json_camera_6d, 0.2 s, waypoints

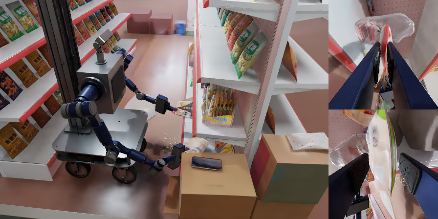R 151 294 1687, 56 -6 83, -26 94 24, 46. L 91 9 1977, 88 38 -29, 10 -74 -67, 9. Head 0 48. Camera 1288, 0 -83 -56
{"right": {"position": [0.151, 0.294, 1.687], "rotation": [0.790, 0.349, -0.505, -0.259, 0.935, 0.241], "gripper": 0.046}, "left": {"position": [0.091, 0.009, 1.977], "rotation": [0.467, -0.557, 0.687, 0.102, -0.738, -0.667], "gripper": 0.009}, "head": [0.000, 0.839]}

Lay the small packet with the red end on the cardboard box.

{"right": {"position": [0.127, 0.288, 1.658], "rotation": [0.793, 0.349, -0.499, -0.266, 0.936, 0.231], "gripper": 0.046}, "left": {"position": [0.064, -0.005, 1.917], "rotation": [0.582, -0.501, 0.640, 0.063, -0.758, -0.649], "gripper": 0.003}, "head": [0.000, 0.840]}
